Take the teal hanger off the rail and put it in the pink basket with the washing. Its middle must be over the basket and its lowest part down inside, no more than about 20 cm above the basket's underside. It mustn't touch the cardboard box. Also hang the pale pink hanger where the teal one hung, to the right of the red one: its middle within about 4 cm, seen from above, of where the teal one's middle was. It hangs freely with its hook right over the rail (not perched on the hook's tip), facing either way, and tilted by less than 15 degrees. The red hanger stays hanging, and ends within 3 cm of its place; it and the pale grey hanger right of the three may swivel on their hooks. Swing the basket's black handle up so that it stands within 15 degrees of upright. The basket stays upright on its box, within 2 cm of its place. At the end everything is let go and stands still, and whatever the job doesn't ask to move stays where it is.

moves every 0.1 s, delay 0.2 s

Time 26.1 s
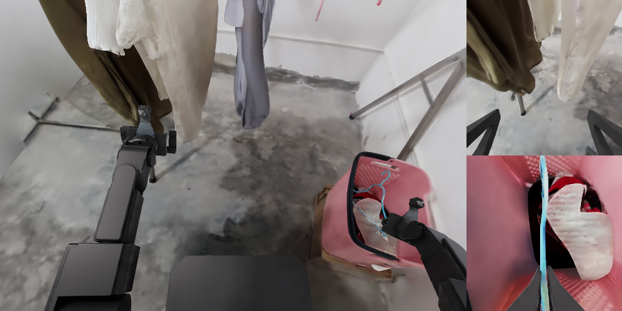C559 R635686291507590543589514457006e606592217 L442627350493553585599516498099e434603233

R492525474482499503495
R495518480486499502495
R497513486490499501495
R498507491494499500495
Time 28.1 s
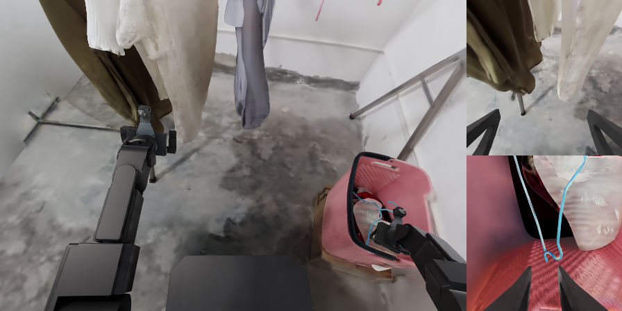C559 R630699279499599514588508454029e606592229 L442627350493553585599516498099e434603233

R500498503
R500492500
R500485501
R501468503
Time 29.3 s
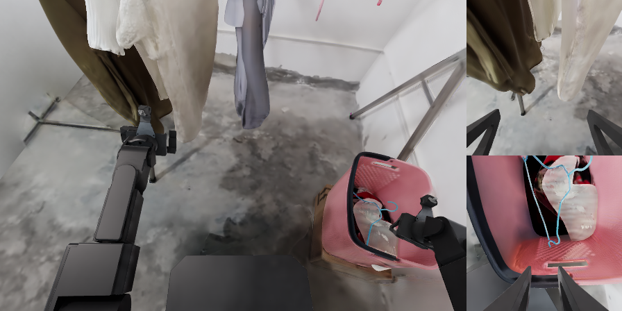C559 R628665281506597525589506454029e603590200 L442627350493553585599516498099e434603233

R458439524526499490500
R459439522526500490500
R457440520525500491500
R454442518524499492500
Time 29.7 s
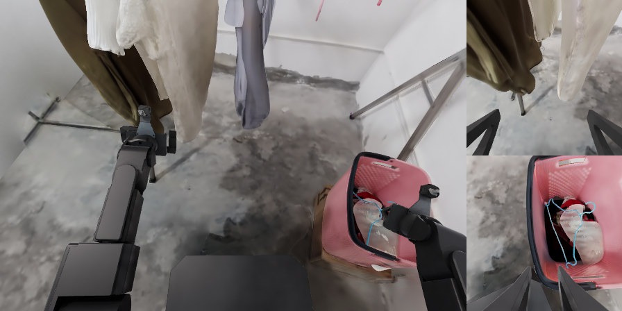C559 R612644290520581555590507457029e589593189 L442627350493553585599516498099e434603233

R454442519524499491500
R455443518524500491500
R454444518524500492500
R455445517523499492500
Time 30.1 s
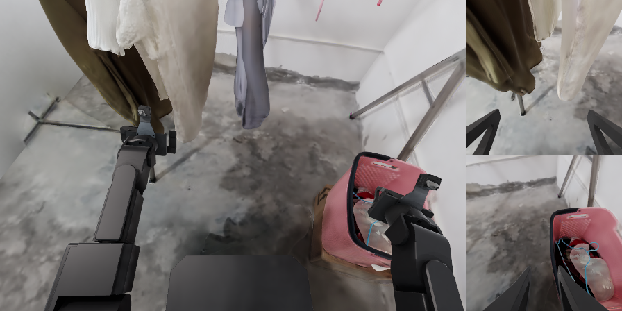C559 R597622299531553579591506460029e574596185 L442627350493553585599516498099e434603233

R456445517523499492500e477505507
R458443518524500492500e483507513
R456443519524499491500
R456442522525499492500
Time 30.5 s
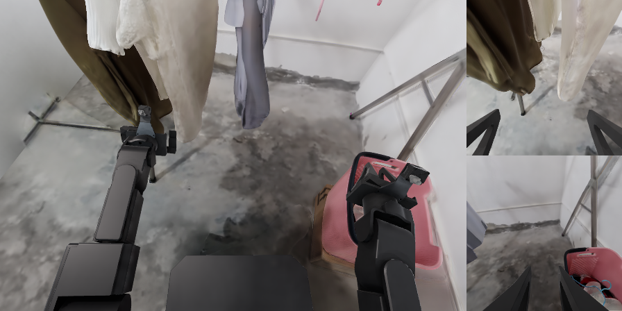C559 R582601306537520591592504462029e562598186 L442627350493553585599516498099e434603233

R457441523525499493500e488512534
R459444521524500492500e498513540
R456446523523497490500
R459451522521498490500
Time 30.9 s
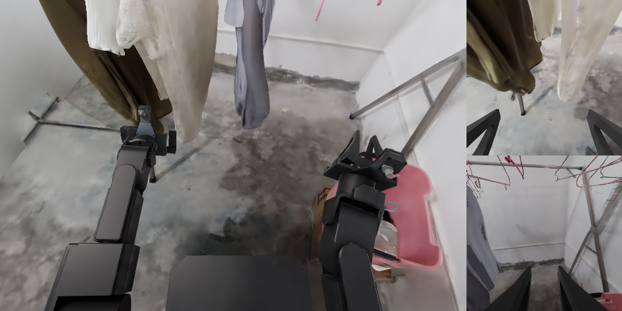C559 R566578313538482591592504462029e555602195 L442627350493553585599516498099e434603233

R462452520521500491500
R465460518518499494505e504506551
R472468516514499495505e515504550
R478477513510497493500
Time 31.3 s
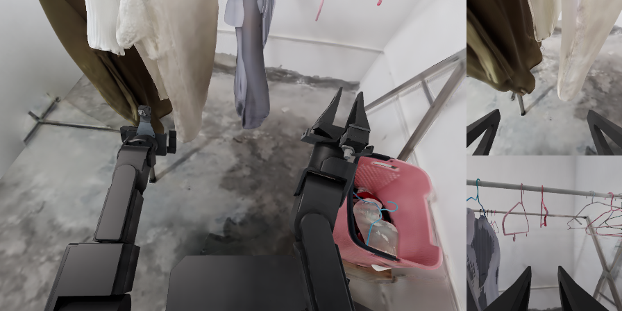C559 R551558320533450580593502463030e553605211 L442627350493553585599516498099e434603233

R488487508506499496500
R494495504502500498500e509500513
R497497502e509500510
R497496502501499498500
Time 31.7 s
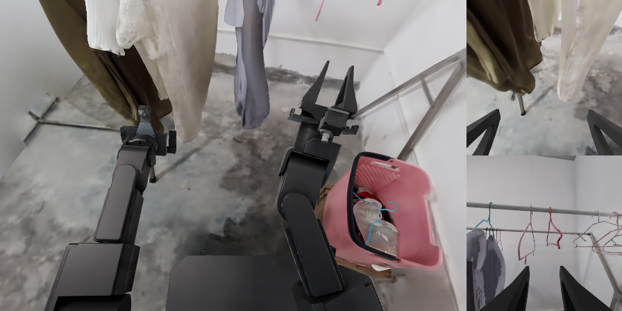C559 R544550323529439574593501464033e556606223 L442627350493553585599516498099e434603233

hold
hold
hold
hold
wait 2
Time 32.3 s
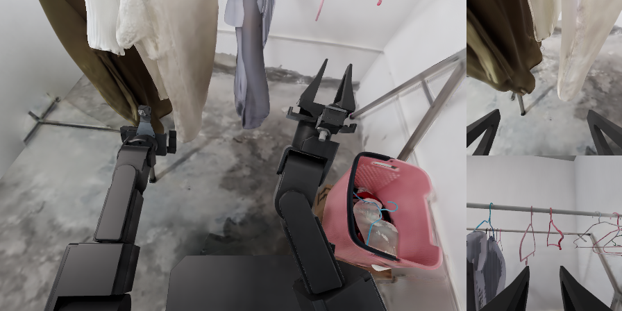C559 R544549324528439574594501465033e557606225 L442627350493553585599516498099e434603233

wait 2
R495498508
R491497515501499499500
R481492533e498496543
R475490546500499500500e494492558
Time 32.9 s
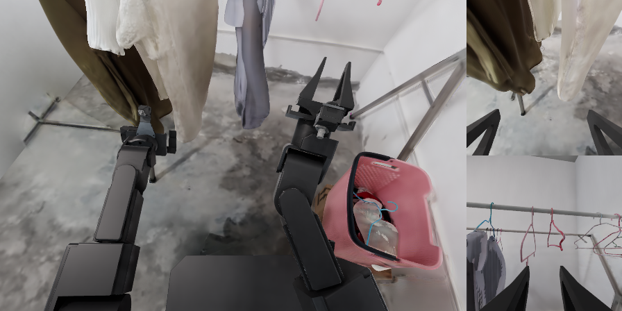C559 R543549326527438574594499465033e558606229 L442627350493553585599516498099e434603233

R480488550
R498495545
R508500539e509489536
R513501537e514488534
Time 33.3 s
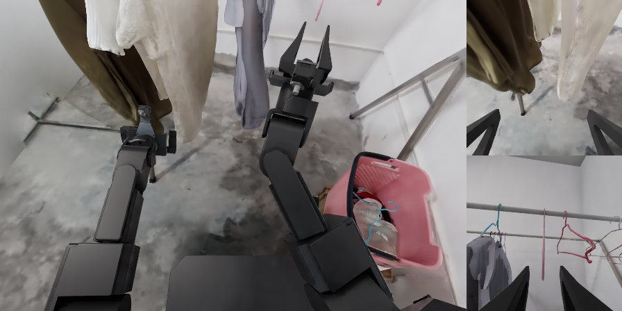C559 R537543342525436572594498466033e558603248 L442627350493553585599516498099e434603233

R511495532
R509498526
R507503517
R508503512e509494510
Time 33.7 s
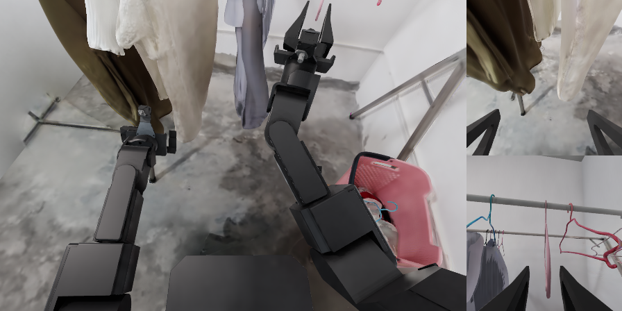C559 R540542355525436573594499466033e562599260 L442627350493553585599516498099e434603233

R506501506e509496507
R501500503
hold
R499502500
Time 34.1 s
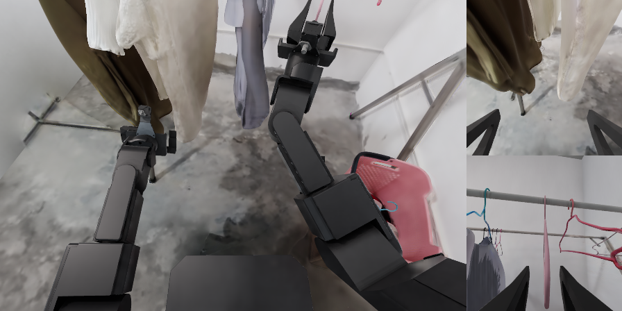C559 R542542359526437573594498465033e564597264 L442627350493553585599516498099e434603233

R499502500
R499502500
R499502500
hold
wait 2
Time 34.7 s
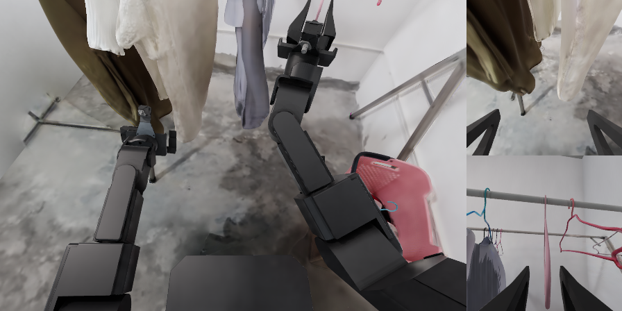C559 R542542359526437573594499465033e564597264 L442627350493553585599516498099e434603233

R500500500500500500467
R500500500500500500467
R500500500500500500481
hold
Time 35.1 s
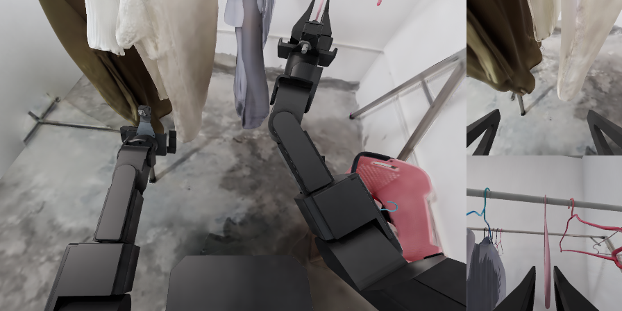C559 R542542359526437573594499465012e564597264 L442627350493553585599516498099e434603233

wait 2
R499491498
R498483496
R497474491
R497465488
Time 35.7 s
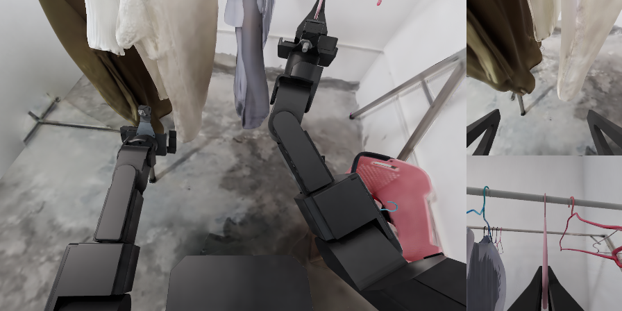C559 R542542359527439575594499465005e564597264 L442627350493553585599516498099e434603233

R493468473504499500496e506498501
R488477460505499500496e504504491
R488499450504499499496
R494523449
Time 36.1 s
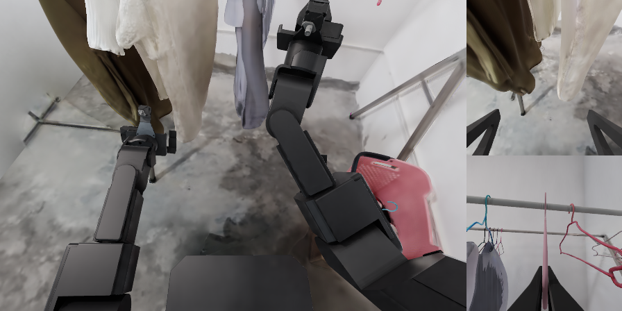C559 R539534354527440575594499466005e564597263 L442627350493553585599516498099e434603233

R496541447
R498542446
R500544446
R500546447
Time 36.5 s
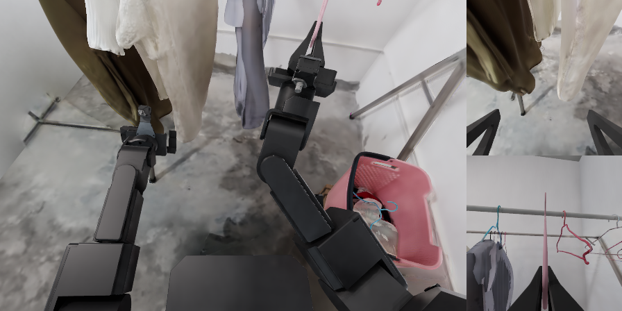C559 R536543334527438574594500466005e564603248 L442627350493553585599516498099e434603233

R498547448e515503450
R498546448e514500452
R500544452499498498496
R505545454498499498496
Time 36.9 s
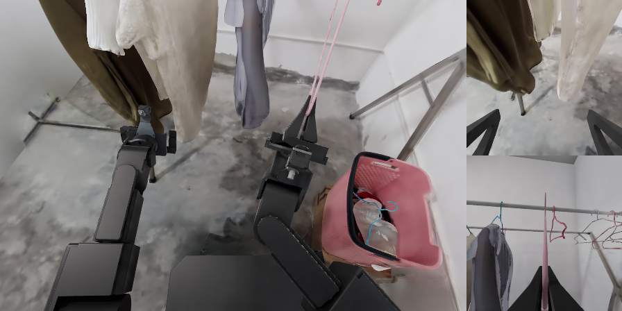C559 R535561313528437572594501465005e568606227 L442627350493553585599516498099e434603233

R524533466498495497496
R542522476499492497496
R562502482503491496496
R571494487503492498496
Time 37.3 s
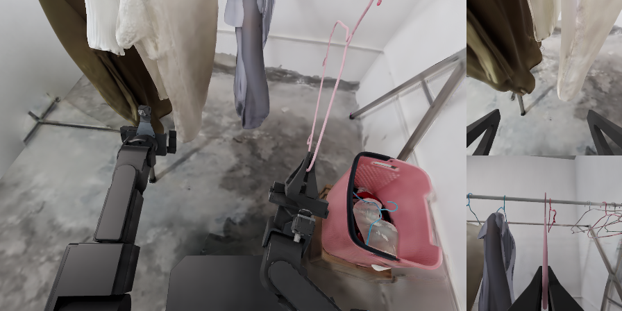C559 R539578298523439576596501471005e578603211 L442627350493553585599516498099e434603233

R571487491503492498496e569459477
R567485494503492498496e562455480
R553471509503496498496
R538459525502498496496
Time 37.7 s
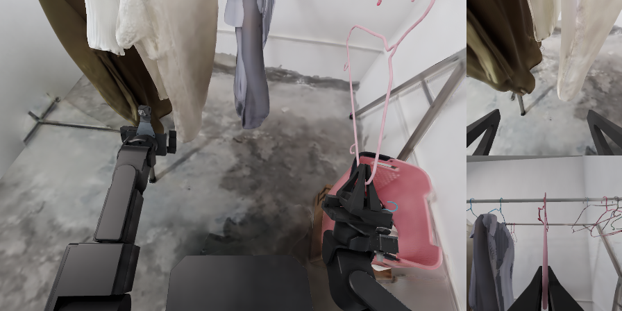C559 R564579294512438577599501485005e605590204 L442627350493553585599516498099e434603233

R526444538505498500496
R522436544507499499496
R521434545507500499496
R521437544505500499496
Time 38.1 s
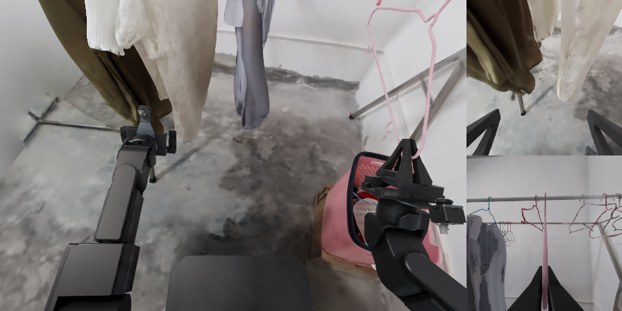C559 R579568304509440580599499488005e619580208 L442627350493553585599516498099e434603233

R520438542505500499496
R520439541505500498496e511488536
R517447533505500498496e507490529
R517457527505501499496
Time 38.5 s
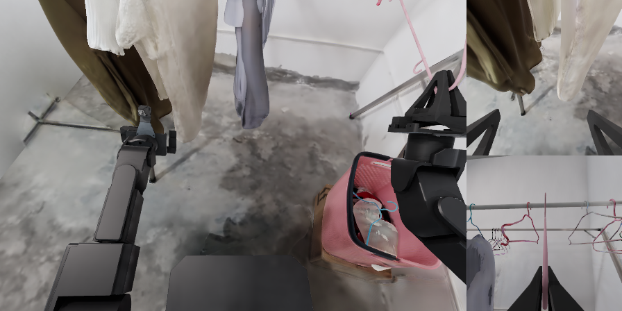C559 R587549323509440579599500489005e625576224 L442627350493553585599516498099e434603233

R513473520
R511478512503502498496
R507488505
R505491502
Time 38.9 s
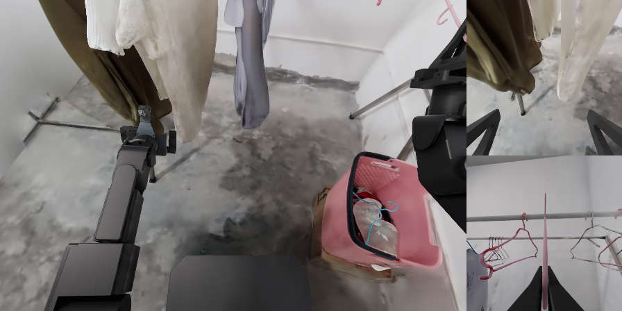C559 R591536333509437577599501489005e626574233 L442627350493553585599516498099e434603233

R505493501
R504493500
R504493500
R504492500
R504493500
R502495500
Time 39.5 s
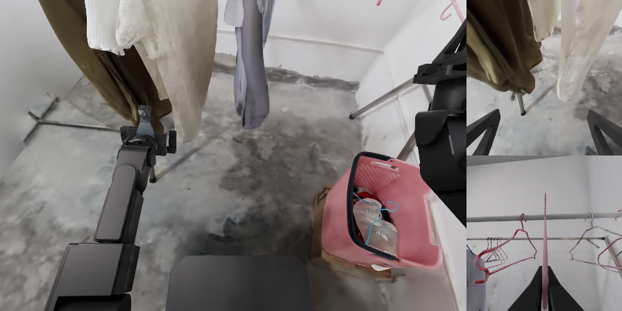C559 R591535334509437577599500489005e627573234 L442627350493553585599516498099e434603233

hold
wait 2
R500500506
R501499513
R501500525498500500496
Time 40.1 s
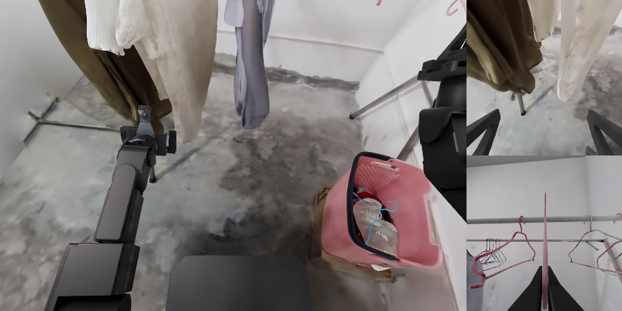C559 R592533334509436576599500488005e627573234 L442627350493553585599516498099e434603233

R500503533
R499506535498500501496
R499510535497500501496
R497520523497499502496
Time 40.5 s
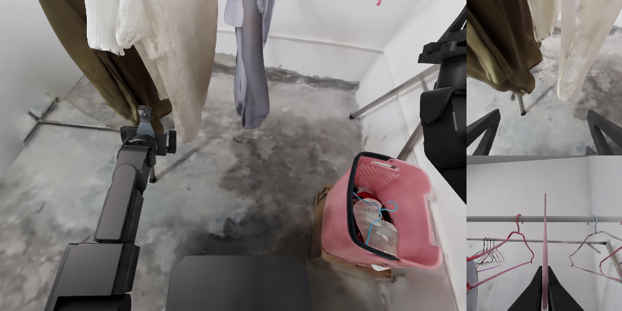C559 R594531343508436576599497487005e627571241 L442627350493553585599516498099e434603233

R497526512498500502496
R495531507497500502496
R494532505497499502496
R494527503497499502496
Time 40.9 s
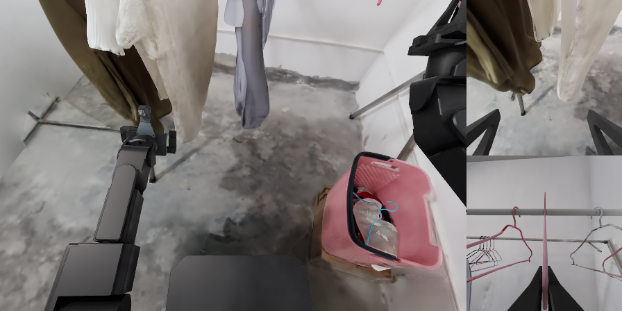C559 R595534350508435576599497487005e624572246 L442627350493553585599516498099e434603233

R495525502496499502496
R493519501497498502496
R493515500497499502496e492509496
R493513500497499502496e492509496
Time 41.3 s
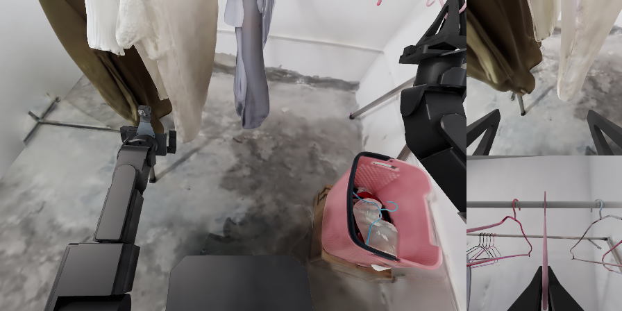C559 R596539352508435576599497486005e623574246 L442627350493553585599516498099e434603233

R493512498
R496508498
R497508498
R496506499
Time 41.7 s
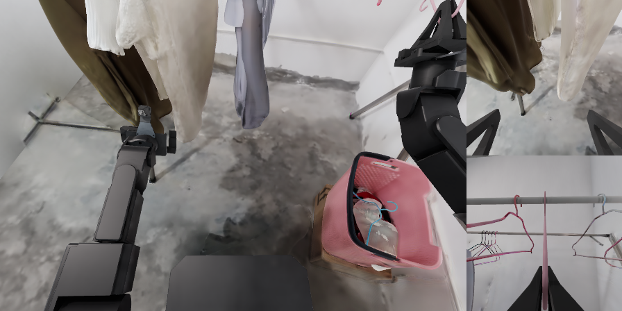C559 R594541352508437577599498488005e622575246 L442627350493553585599516498099e434603233

R498503499
hold
hold
hold
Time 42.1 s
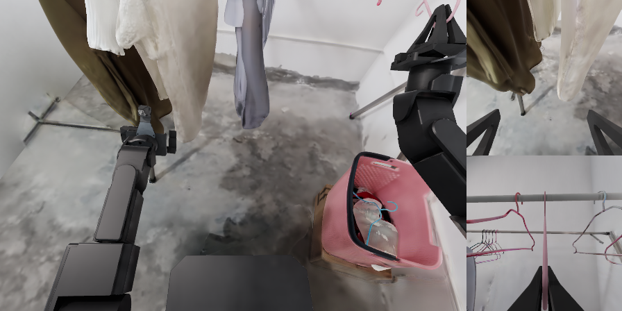C559 R594542352508438578599498488005e621576245 L442627350493553585599516498099e434603233

R499499500500500500531
R499499500500500500531
R499500500500500500524
R500500500500500500505
hold
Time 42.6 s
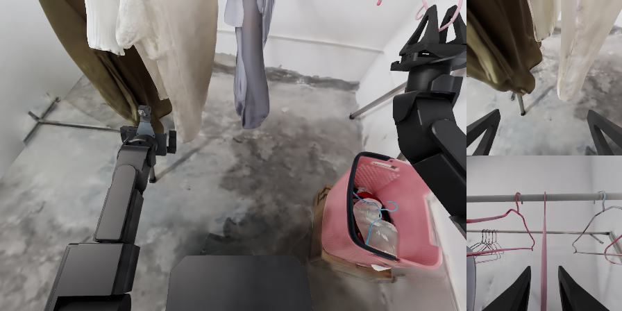C559 R594543352508438578599498488032e621576245 L442627350493553585599516498099e434603233

hold
hold
R499502494
R499505488
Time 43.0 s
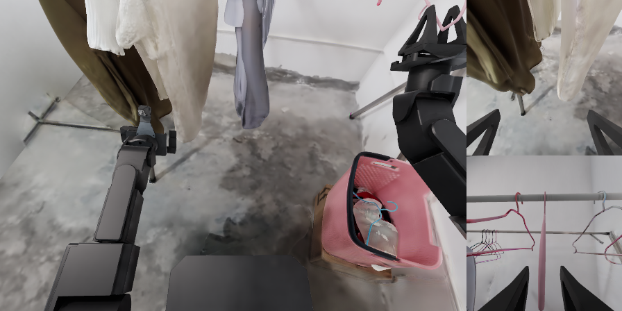C559 R594543352508438578599498488034e621577245 L442627350493553585599516498099e434603233

R496510474
R495512463
R494516457
R496517457499499499500
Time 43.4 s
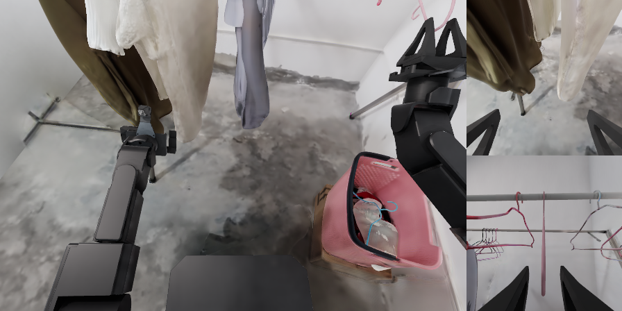C559 R593547346510438578599499487034e621578240 L442627350493553585599516498099e434603233

R498527467490503498500
R498537475483506497500
R495546482479506498506e496504476
R493555486475506499506e493506481
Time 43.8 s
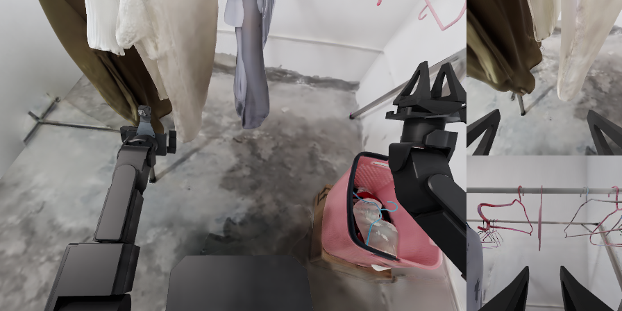C559 R592558331514446583598497482034e621580226 L442627350493553585599516498099e434603233

R495559487475508501506
R491559487475507500500
R493560487474508500505
R493561488474508500500
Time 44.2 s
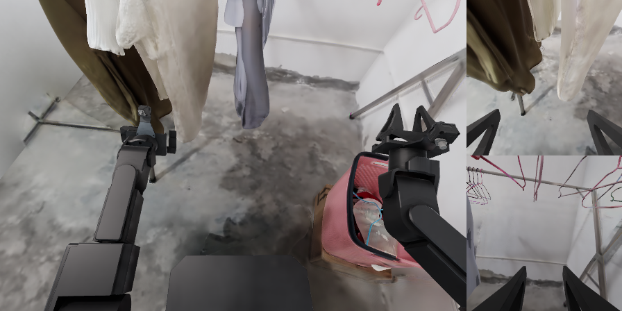C559 R593580326524478594595488472041e619582219 L442627350493553585599516498099e434603233

R494565488474508499505
R495564489474508498500e485513505
R496563490474508498505e483513507
R497561490475509499500
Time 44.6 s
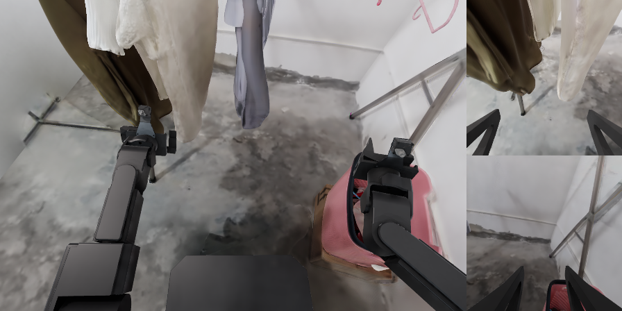C559 R592604320537514592591476467046e615585220 L442627350493553585599516498099e434603233

R497559492475509498506
R498557494475509498500
R498556495476508498505
R499555494477508498500
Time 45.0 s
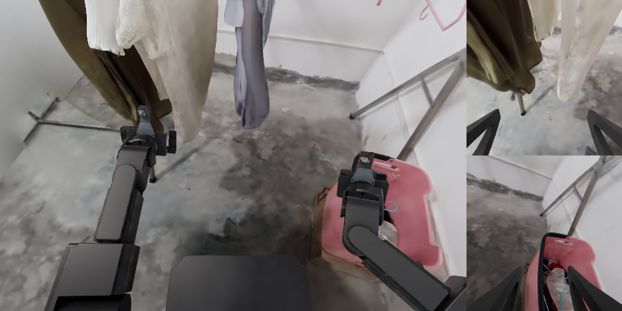C559 R591630314549547574586463466052e609590223 L442627350493553585599516498099e434603233

R500546496480507497500
R499537498484505497500
R500524501490503498500e487506511
R501516502493502499500e490504507
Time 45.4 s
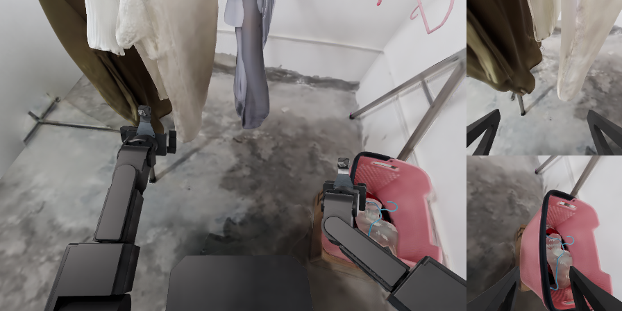C559 R590650309557566549582452469055e602594230 L442627350493553585599516498099e434603233

R502506502497502499500
R504500505
R503496507
R502496507
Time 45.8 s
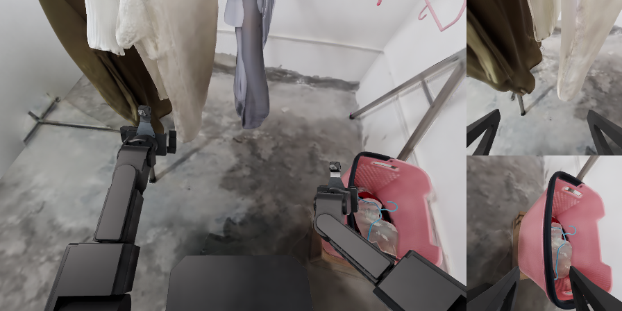C559 R589657308558570542581448473055e599596232 L442627350493553585599516498099e434603233

R502496507
R502496507
R502497506
R501498503
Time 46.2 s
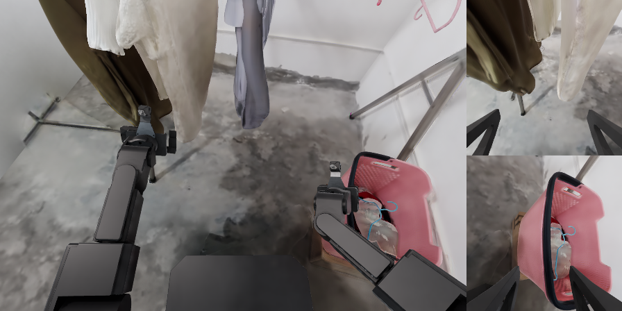C559 R590657308559569542581448472055e599596233 L442627350493553585599516498099e434603233

hold
hold
hold
hold
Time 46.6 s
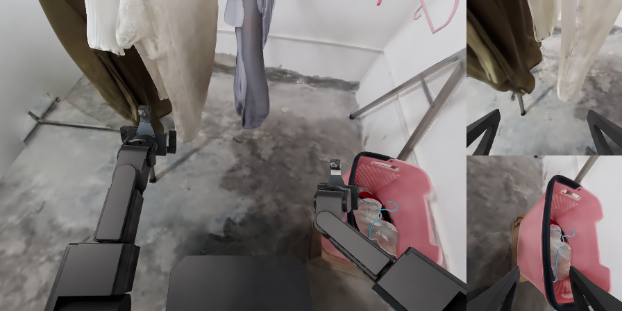C559 R590656309559569542581448472055e599596233 L442627350493553585599516498099e434603233

hold
hold
hold
hold
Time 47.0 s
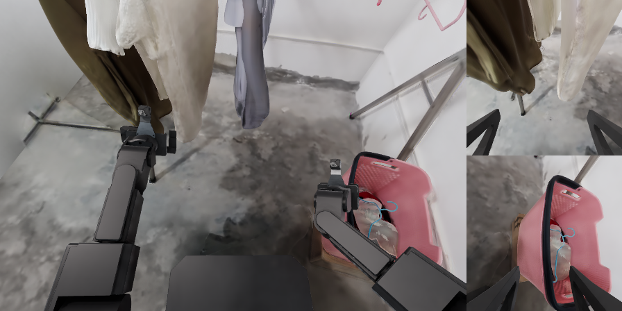C559 R590656310559569542581448472055e599596233 L442627350493553585599516498099e434603233

hold
hold
hold
hold
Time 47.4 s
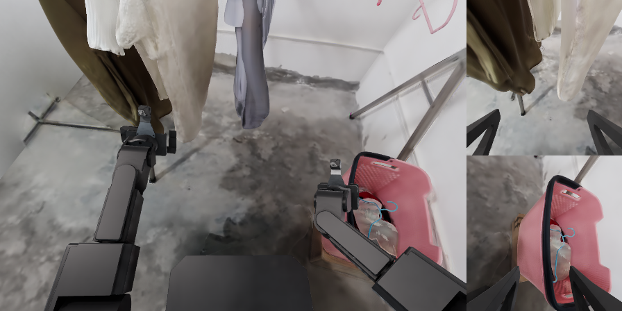C559 R590656310559569542581448472055e599596233 L442627350493553585599516498099e434603233

hold
hold
hold
hold
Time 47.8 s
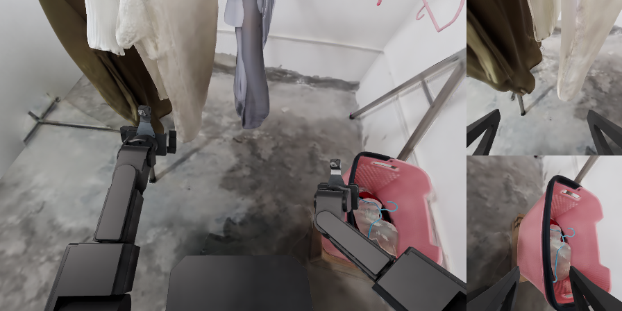C559 R590656310559569542581448472055e599596233 L442627350493553585599516498099e434603233

hold
hold
hold
hold
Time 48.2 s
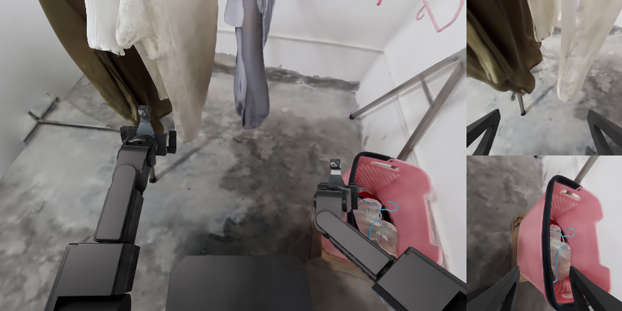C559 R590656310559569542581448472055e599596233 L442627350493553585599516498099e434603233

hold
hold
hold
hold
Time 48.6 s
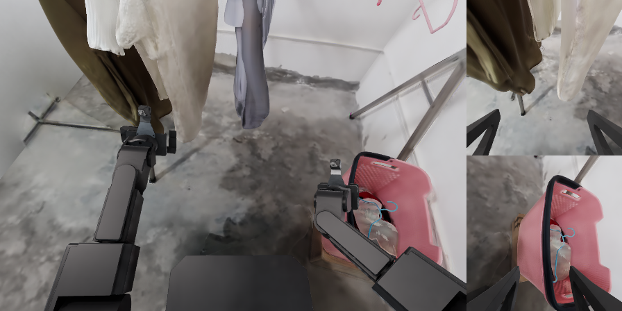C559 R590656310559569542581448472055e599596233 L442627350493553585599516498099e434603233

hold
hold
hold
hold
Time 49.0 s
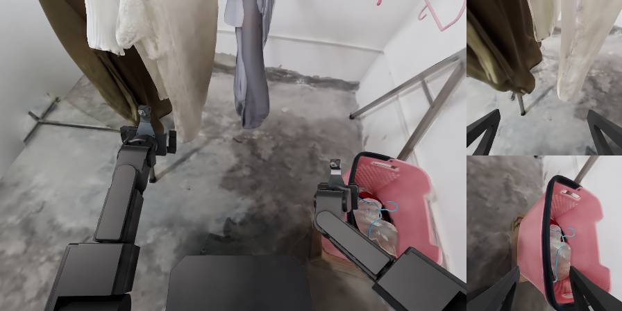C559 R590656310559569542581448472055e599596233 L442627350493553585599516498099e434603233

hold
hold
hold
hold
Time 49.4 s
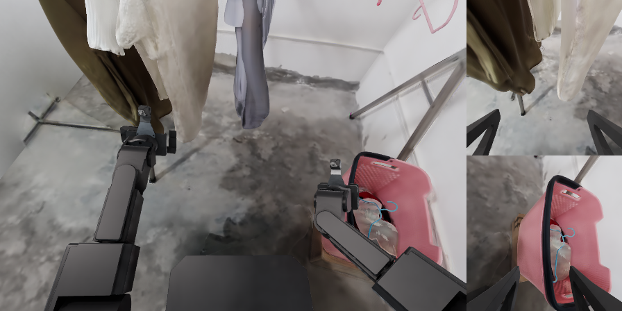C559 R590656310559569542581448472055e599596233 L442627350493553585599516498099e434603233

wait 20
R504507499
R509513498
R519530492
R525541489
R530548484497503500500
R532550483496503500500
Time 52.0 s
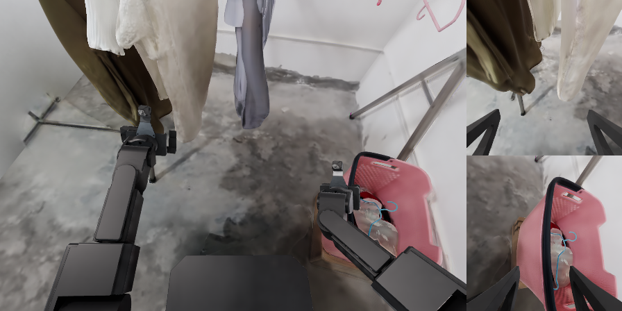C559 R593660311558567545581449472055e598596233 L442627350493553585599516498099e434603233

R528545483496503500500
R525539484497503500500
R518529491498503501500
R515525493498503501500
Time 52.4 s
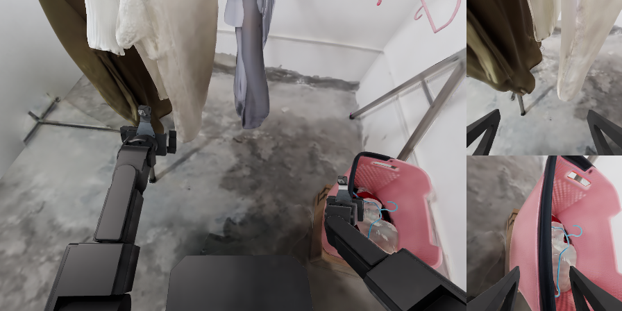C559 R605679306558568544581448473055e595598233 L442627350493553585599516498099e434603233

R510518494
R507514492498503500500
R503508495499502501495
R499505497499502502495
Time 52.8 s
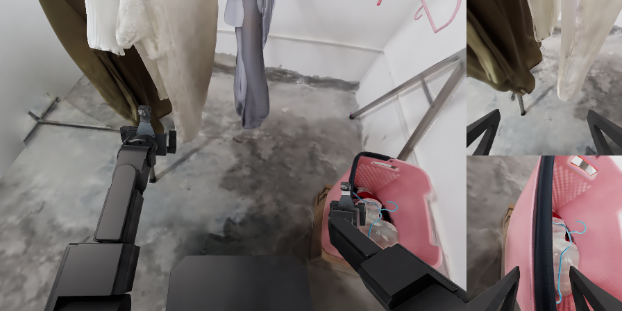C559 R611687305559568543580447472055e592599236 L442627350493553585599516498099e434603233

R499501499500501501492
R498501499501501501492
R498501499501501501492
R498502498500502502492
